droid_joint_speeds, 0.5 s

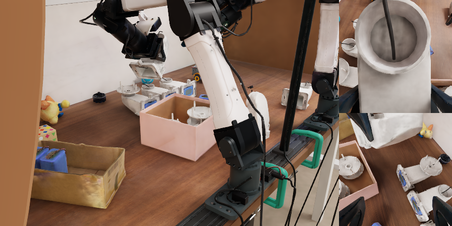R joints 10 94 73 -27 -42 -44, 392 -66 233, 38 74 -55, 91 -39 12, 74. L joints -7 119 110 -66 49 65, 427 69 219, 7 -78 -63, -98 -16 9, 63. Camera -289 807 480, 61 -69 -40, -75 -66 -1

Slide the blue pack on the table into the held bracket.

[0.19, -0.17, -0.26, 0.04, 0.60, 0.56, 0.29, -0.01, -0.09, -0.15, 0.10, -0.05, -0.74, 0.77]
